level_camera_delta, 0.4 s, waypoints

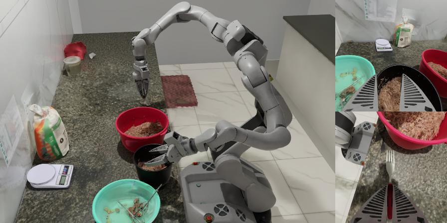R -151 1138 1841, 5 99 -13, -93 0 -38, 10. L -80 1083 1199, -80 54 27, 23 -13 96, 64. Camera 1289, 0 56 83, 100 0 0

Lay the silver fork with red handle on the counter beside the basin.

R500575501499500500490 L478500484502506497495
